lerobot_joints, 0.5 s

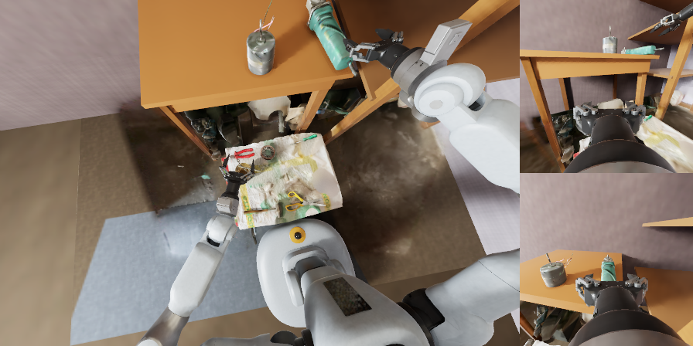R joints 68 55 -95 72 131 -22 25, 801 -231 625, 94 8 -33, 8 -100 0, 101. L joints -21 -16 70 -113 -86 -1 -14, 625 192 342, 88 -43 -22, -44 -90 0, 101. Camera 398 174 1022, 20 -5 -98, -26 -97 0
{"right_j1.pos": 67.9, "right_j2.pos": 54.5, "right_j3.pos": -94.8, "right_j4.pos": 72.4, "right_j5.pos": 131.3, "right_j6.pos": -22.4, "right_j7.pos": 24.7, "right_grip.pos": 99, "left_j1.pos": -21.0, "left_j2.pos": -16.5, "left_j3.pos": 69.7, "left_j4.pos": -112.8, "left_j5.pos": -86.0, "left_j6.pos": -0.6, "left_j7.pos": -13.7, "left_grip.pos": 100}

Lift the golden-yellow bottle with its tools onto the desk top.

{"right_j1.pos": 68.9, "right_j2.pos": 55.1, "right_j3.pos": -96.7, "right_j4.pos": 72.4, "right_j5.pos": 132.3, "right_j6.pos": -21.7, "right_j7.pos": 24.1, "right_grip.pos": 100, "left_j1.pos": -11.2, "left_j2.pos": -12.8, "left_j3.pos": 72.7, "left_j4.pos": -117.3, "left_j5.pos": -78.6, "left_j6.pos": -10.4, "left_j7.pos": -19.3, "left_grip.pos": 100}
